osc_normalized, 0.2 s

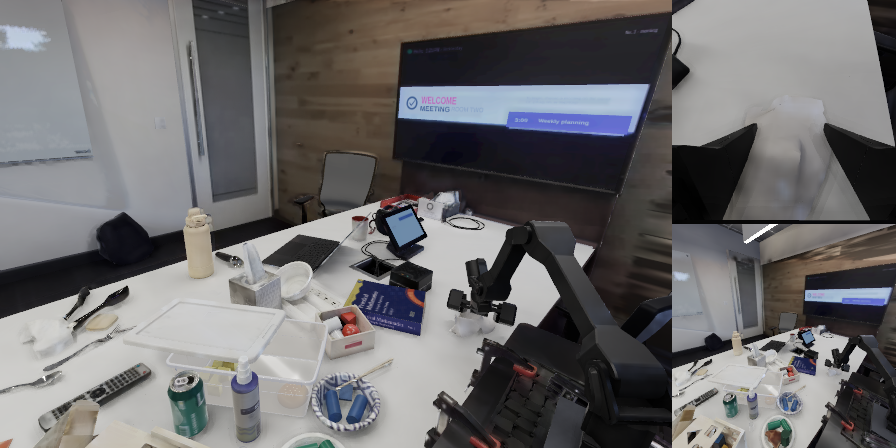R 318 -459 31, 14 -69 -71, -98 -22 2, 76. Camera 79 524 642, 62 -71 -34, -74 -67 3

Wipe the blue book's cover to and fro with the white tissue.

[-0.002, 0.002, -0.002, 0.000, 0.000, 0.000, -0.79]
